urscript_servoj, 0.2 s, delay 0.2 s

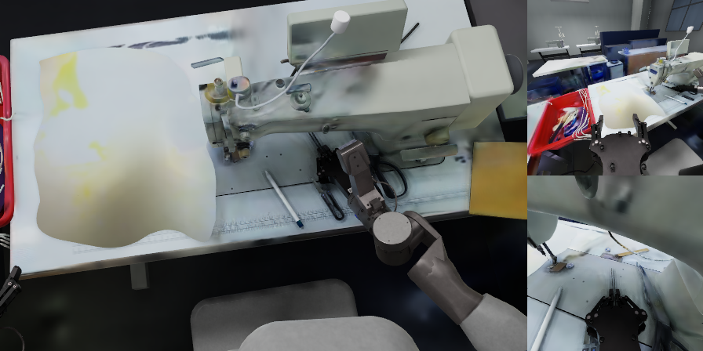R joints -9 36 -30 -110 29 18 -17, 447 -138 12, 84 30 -45, 34 -94 0, 6. L joints 50 16 -70 -123 -39 20 -66, 260 440 240, 89 -36 -27, -37 -93 -1, 70. Camera 110 39 1057, 28 -4 -96, -15 -99 0
servoj([-0.1647, 0.6356, -0.5157, -1.9119, 0.5129, 0.3117, -0.2941]) # right
rq_move(234) # right
servoj([0.8812, 0.2800, -1.2247, -2.1460, -0.6722, 0.3564, -1.1494]) # left
rq_move(0) # left

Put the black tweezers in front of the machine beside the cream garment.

servoj([-0.1653, 0.6392, -0.5102, -1.9291, 0.5180, 0.3255, -0.2971]) # right
rq_move(255) # right
